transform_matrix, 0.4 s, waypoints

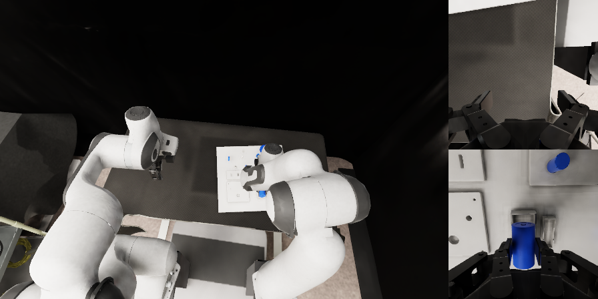R 383 -187 62, -11 -2 -99, 14 -99 1, 30. L 327 250 316, -2 -1 -100, -100 0 2, 85. Camera -81 -23 1156, 53 4 -85, 10 -100 2
right matrix: 0.984 0.140 -0.111 0.383 0.138 -0.990 -0.024 -0.187 -0.114 0.008 -0.993 0.062; gripper: 0.030
left matrix: 0.005 -1.000 -0.017 0.327 -1.000 -0.004 -0.009 0.250 0.009 0.017 -1.000 0.316; gripper: 0.085

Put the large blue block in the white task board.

right matrix: 0.985 0.136 -0.108 0.383 0.135 -0.991 -0.018 -0.189 -0.110 0.003 -0.994 0.066; gripper: 0.000
